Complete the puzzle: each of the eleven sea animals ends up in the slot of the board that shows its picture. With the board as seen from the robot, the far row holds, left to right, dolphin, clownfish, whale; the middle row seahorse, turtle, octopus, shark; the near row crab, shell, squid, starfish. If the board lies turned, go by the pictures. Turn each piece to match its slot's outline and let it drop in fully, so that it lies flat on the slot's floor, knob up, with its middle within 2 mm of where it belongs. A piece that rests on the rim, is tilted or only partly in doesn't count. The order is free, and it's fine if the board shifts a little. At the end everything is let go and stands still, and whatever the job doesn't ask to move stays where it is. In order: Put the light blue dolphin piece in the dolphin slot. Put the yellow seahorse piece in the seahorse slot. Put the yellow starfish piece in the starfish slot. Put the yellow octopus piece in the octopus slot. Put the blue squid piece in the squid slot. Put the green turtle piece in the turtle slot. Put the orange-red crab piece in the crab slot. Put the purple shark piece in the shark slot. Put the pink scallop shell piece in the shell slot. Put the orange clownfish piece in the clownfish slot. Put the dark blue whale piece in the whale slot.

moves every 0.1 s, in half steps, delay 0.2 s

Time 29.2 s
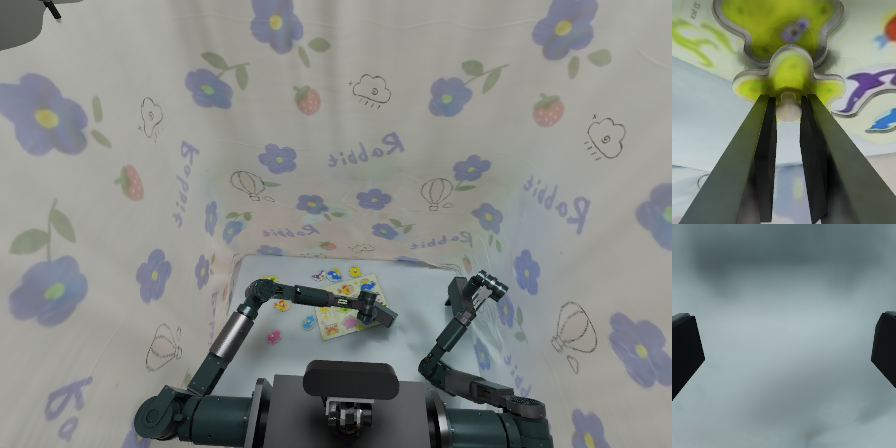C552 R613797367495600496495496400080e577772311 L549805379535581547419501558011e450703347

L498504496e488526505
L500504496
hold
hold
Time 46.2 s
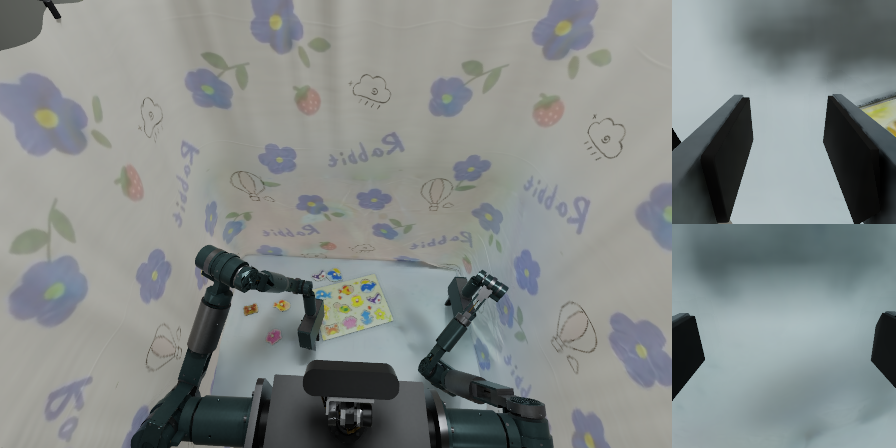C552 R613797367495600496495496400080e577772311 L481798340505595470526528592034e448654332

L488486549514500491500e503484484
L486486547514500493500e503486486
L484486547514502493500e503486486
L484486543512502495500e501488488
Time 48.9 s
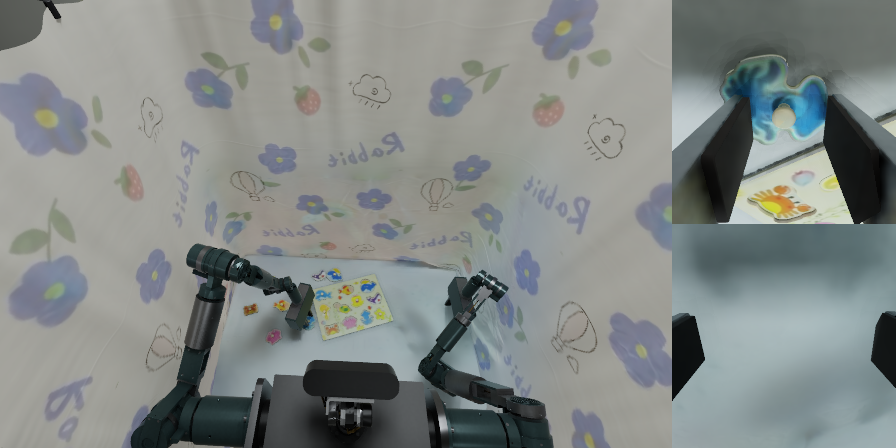C552 R613797367495600496495496400080e577772311 L473810366516599494530500595034e441660340

L500502500502500500466
L500500500500500500488
L500500500498500500490
L500500500500500500490
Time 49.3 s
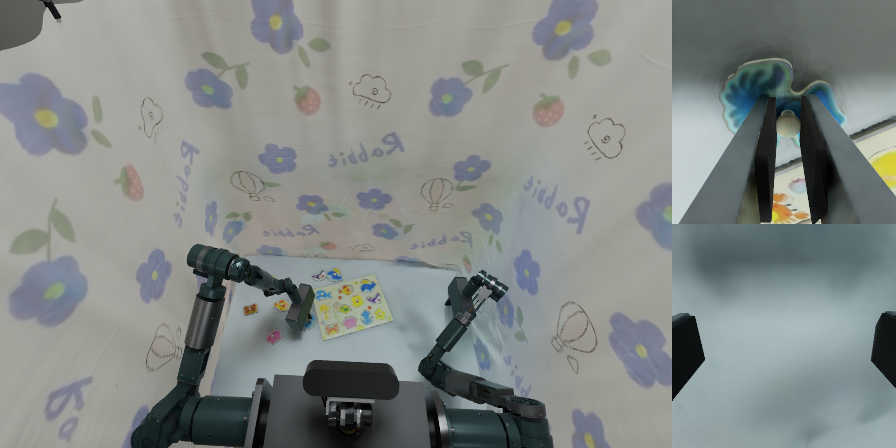C552 R613797367495600496495496400080e577772311 L473811367516599496530499595011e441661341

L500500500500500500490
hold
hold
hold
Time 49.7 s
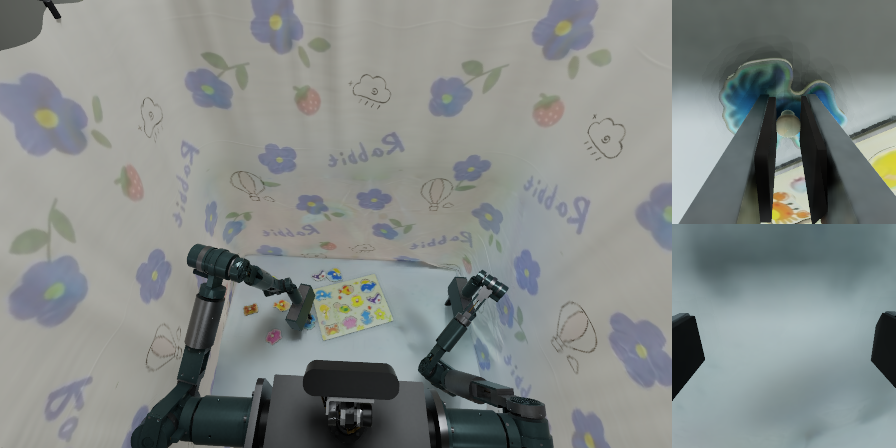C552 R613797367495600496495496400080e577772311 L473811366517598495530500595011e441661341

hold
L500484500
L500468500
L510458504502498498490
L520454503500494498490e489468482
L554468506498482498490e513486483
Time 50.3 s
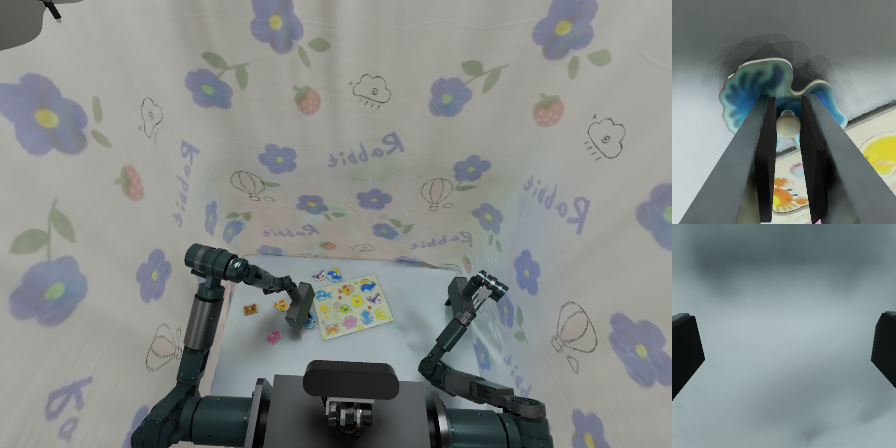C552 R613797367495600496495496400080e577772311 L474807367517598495530500595011e441658339

L587484510498472496490
L605494509498468496490
L615500509498466496490
L616502507498466494490e542530492
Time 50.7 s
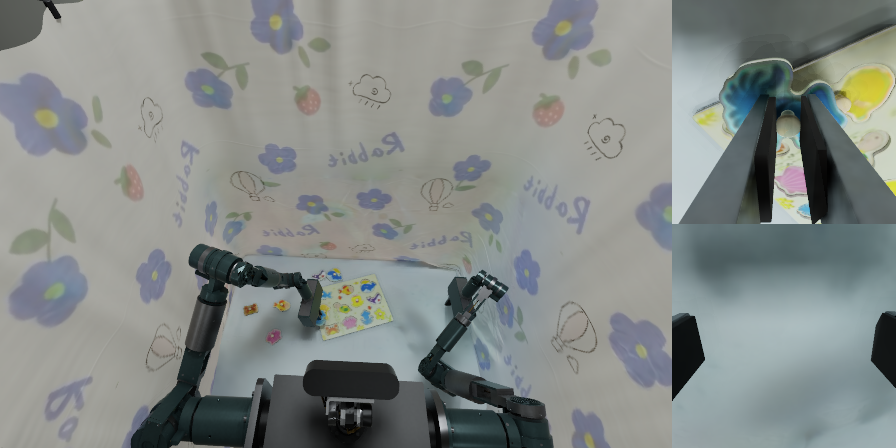C552 R613797367495600496495496400080e577772311 L487801367520598496513502599011e446656335

L614502507498464494490e507534518
L614504507498464494490
L620506507500464492490
L612516505500468492490
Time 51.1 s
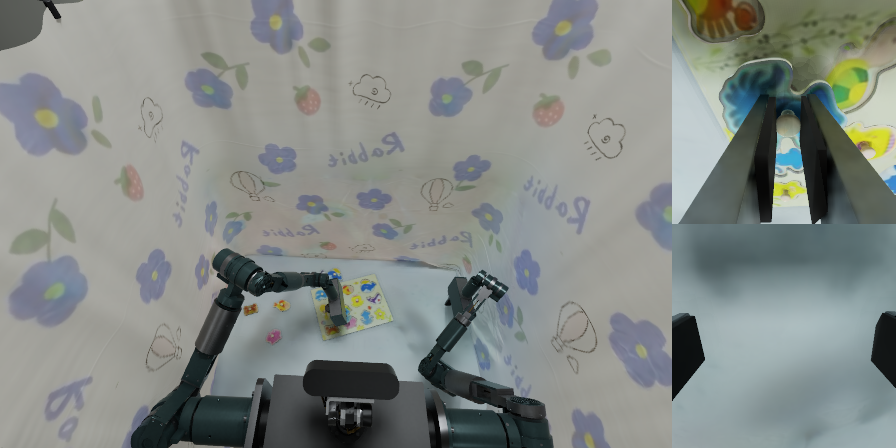C552 R613797367495600496495496400080e577772311 L515801370524597501481503598011e455665335

L600522504498472494490
L568518499498480496490
L534512496498490496490
L510508498
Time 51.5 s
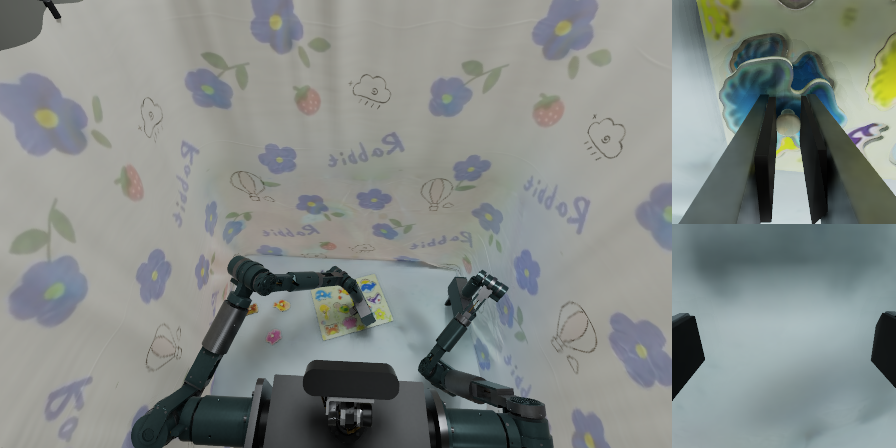C552 R613797367495600496495496400080e577772311 L534804372528596506462505593011e455676340

L498508500
L494506500e483514515
L492506498e479514517
L492508496
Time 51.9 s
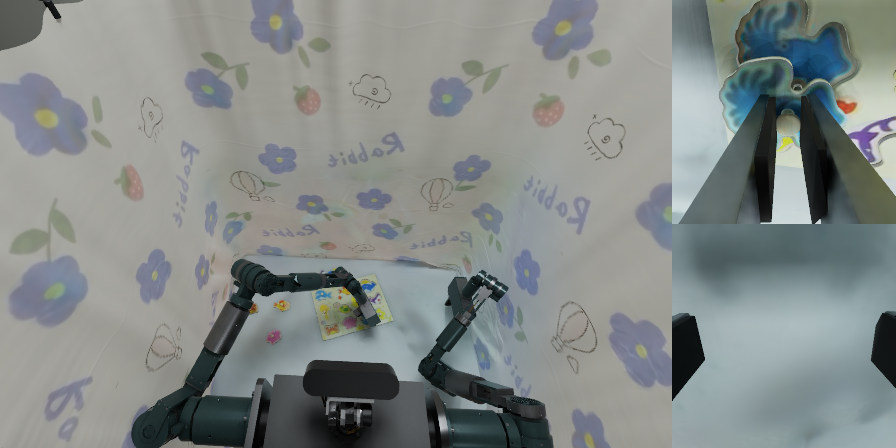C552 R613797367495600496495496400080e577772311 L536806371528596507460505592011e454681342

L492508498
L496504500
hold
hold
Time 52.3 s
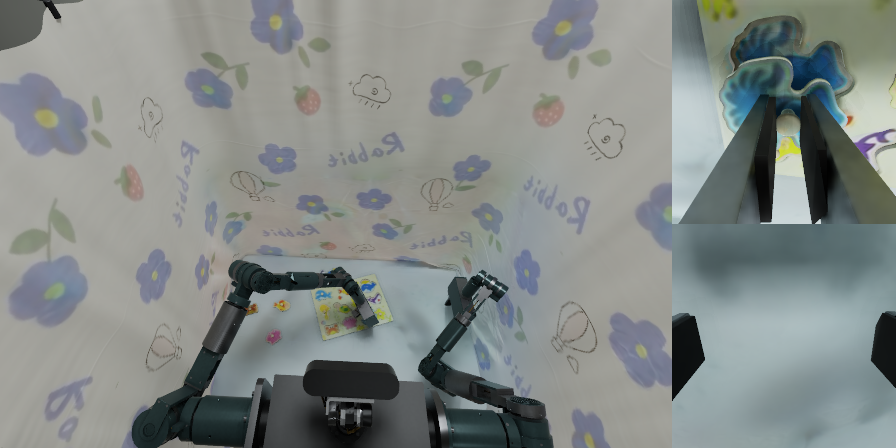C552 R613797367495600496495496400080e577772311 L535807371529596507460505592011e451682344

hold
L496504498
L496506496500500502490
L494508498
L492508500
L490508500e483514513
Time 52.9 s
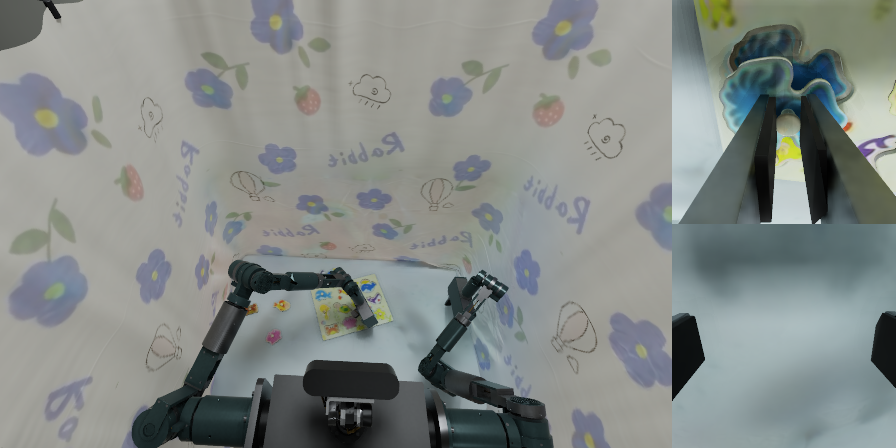C552 R613797367495600496495496400080e577772311 L534808371528596507460505592011e451683345

L492508500e481516515
L494506500
L494504500
L494502498
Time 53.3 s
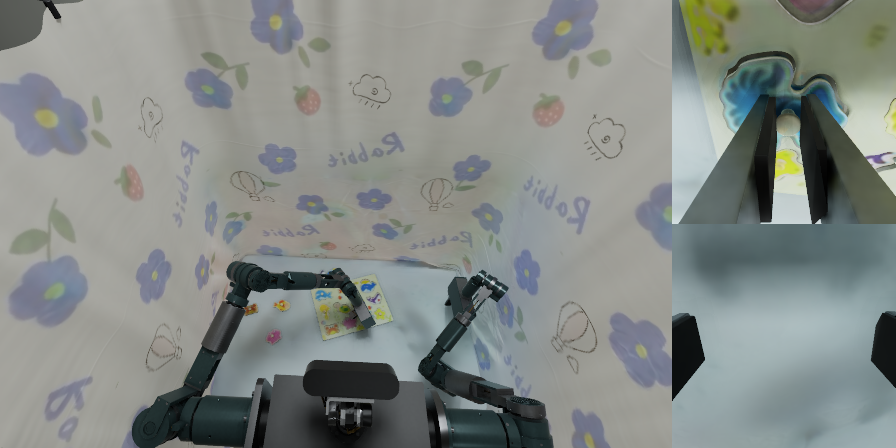C552 R613797367495600496495496400080e577772311 L532809371528596507460505592011e449684346

L496502498
L496502500e484512511
L494500500e481514513
hold
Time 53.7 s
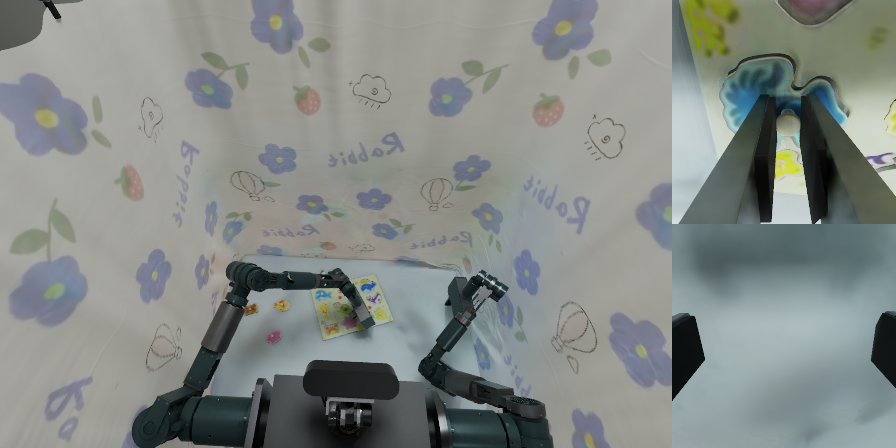C552 R613797367495600496495496400080e577772311 L532809371528596507460505592011e448685347

hold
L500502500500498500524
L500502500500498500524
L498500500500500500511
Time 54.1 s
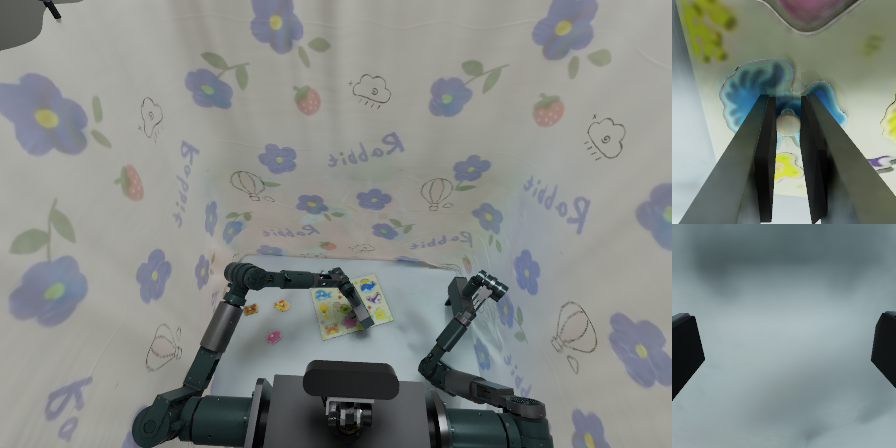C552 R613797367495600496495496400080e577772311 L531809371528596507460505591016e446686348

hold
hold
hold
L500488500
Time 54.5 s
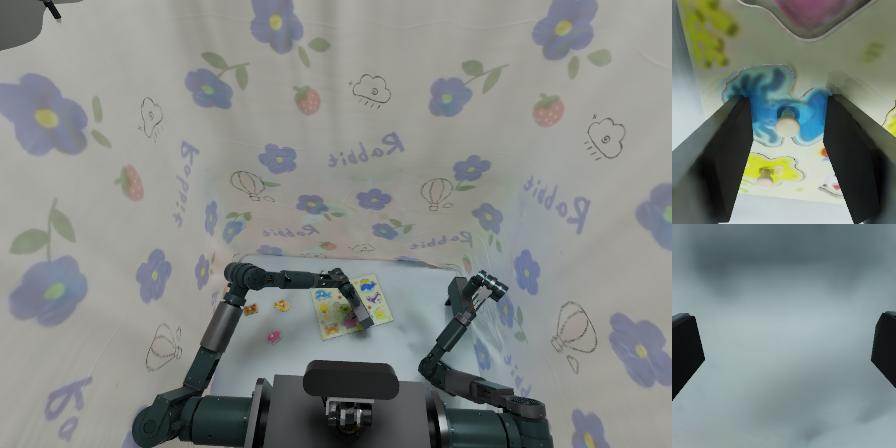C552 R613797367495600496495496400080e577772311 L531810371528596507459505591034e446686348

L500474500
L495458514
L489446527
L476450549
L465458568
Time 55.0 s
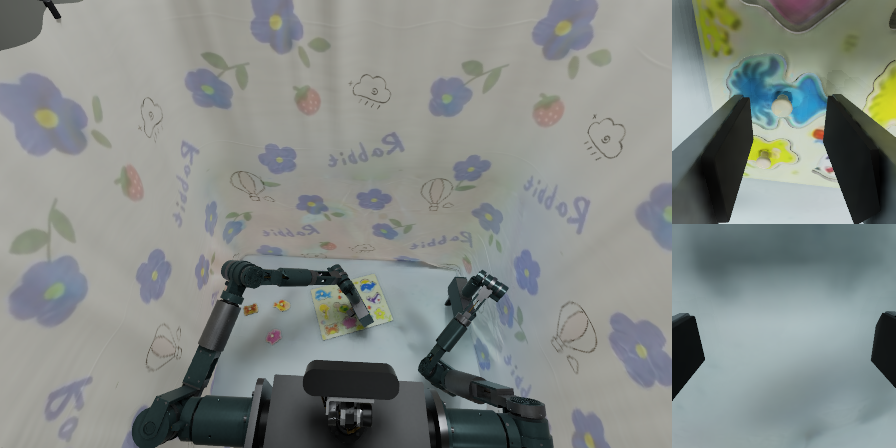C552 R613797367495600496495496400080e577772311 L529802373527596507460505591034e442683349

L469472563e457512518
L476488549e469518515
L489496525
L496498504
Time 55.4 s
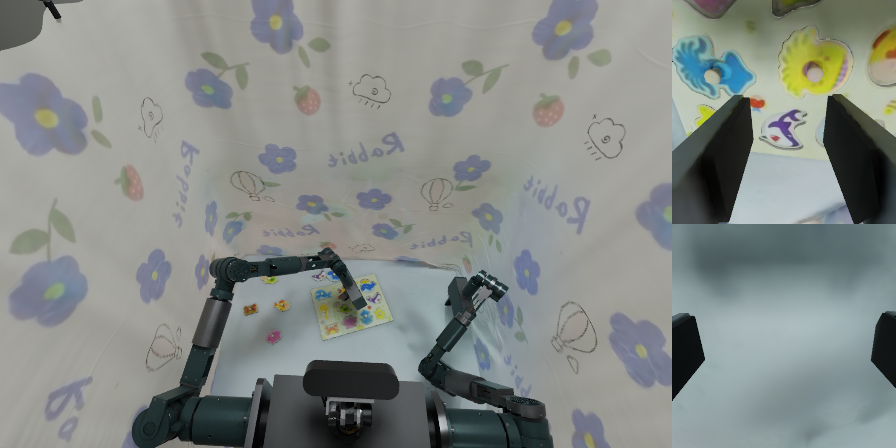C552 R613797367495600496495496400080e577772311 L523796385527596507459505591034e435681351

hold
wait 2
L498502502e502502500
L492504504500496502500e502500500
L484508507500490504500e504496498
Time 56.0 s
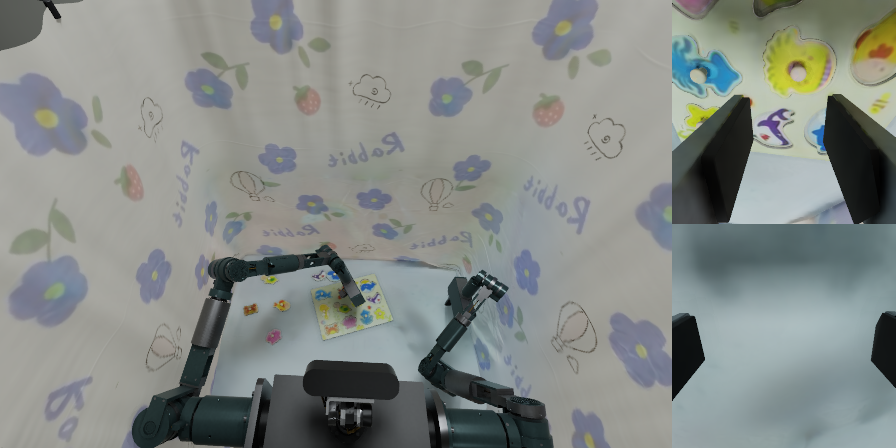C552 R613797367495600496495496400080e577772311 L522795387528596507459505591034e434682352

L476512511502486506500e504492498
L469514515504484506500e502490496
L461514518504480506500e502486496
L453516522504476508500e504484494
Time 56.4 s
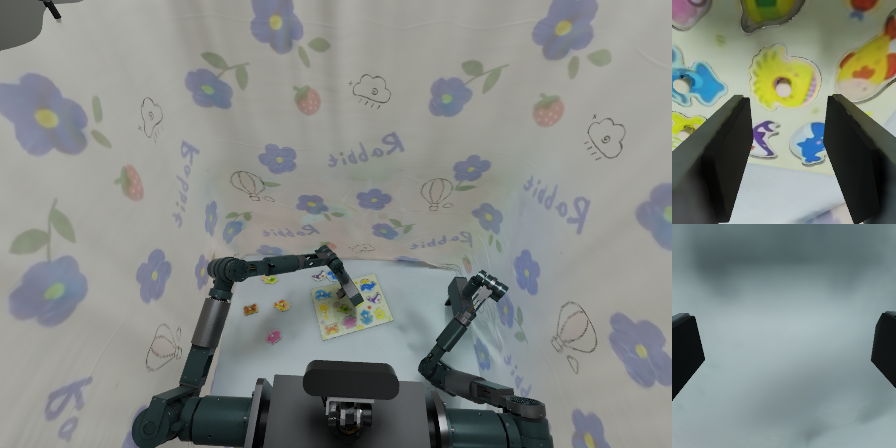C552 R613797367495600496495496400080e577772311 L518798388524597510452503587034e434682351

L447516526506472508500e506484494
L439516529508468508500e506480494
L433516529508468508500e506480492
L427514531510466508500e506478492
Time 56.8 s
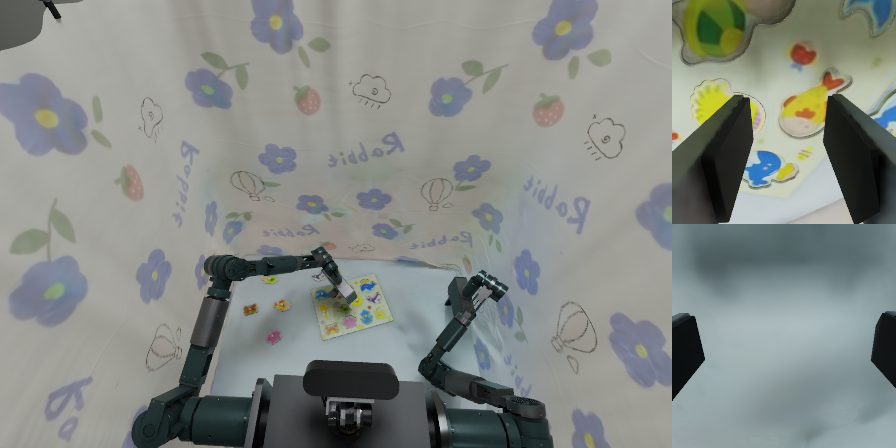C552 R613797367495600496495496400080e577772311 L508801393516597518435497576034e435678350

L421510534512464505500e506478492
L419506534512462503500e506476490
L415502534512462503500e506476490
L413500534512462501500e506478490
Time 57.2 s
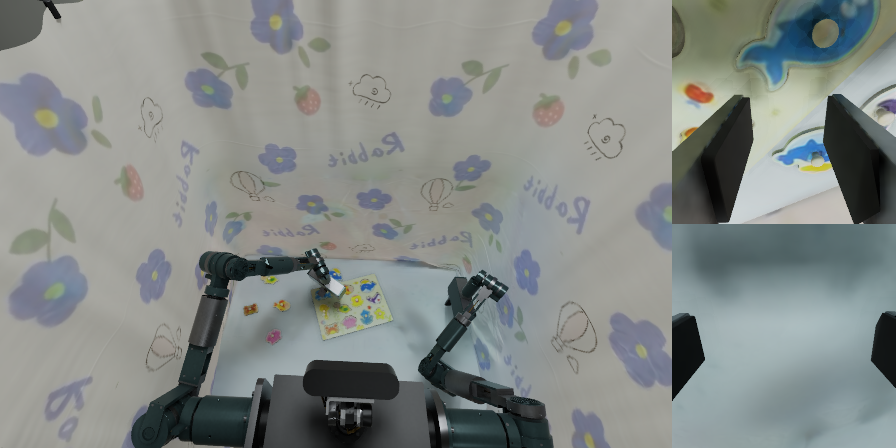C552 R613797367495600496495496400080e577772311 L490804401504595530415488551034e436673348

L411496532514460499500e506478490
L409492530514462499500e504476490
L409488528514462499500e503476488
L409486526514462497500e505478488
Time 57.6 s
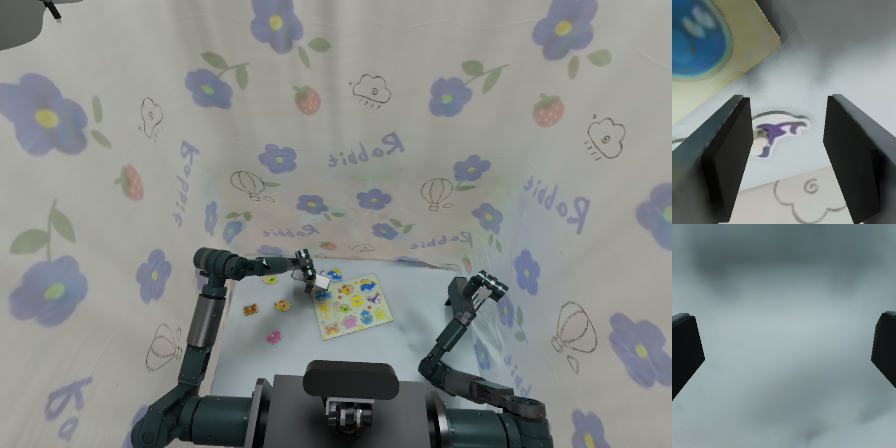C552 R613797367495600496495496400080e577772311 L473804407495592538405484526034e437668346

L413484522514464495500e503478488
L411480520514464495500e503478488
L419480516514466493500e503478488
L423478513514468493500e502480490
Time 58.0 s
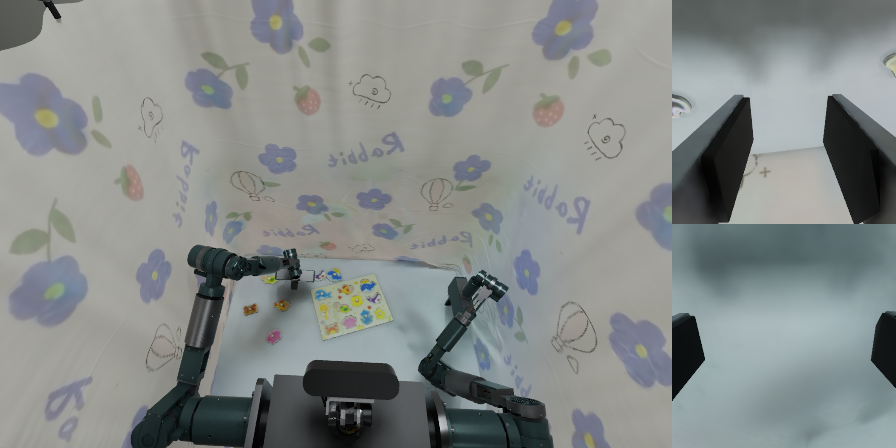C552 R613797367495600496495496400080e577772311 L454801413486588545401486496034e438664344

L426478509512470493500e502482490
L432478507512472493500e504484490
L442480507512476495500e502486492
L448482504510480496500e502488492
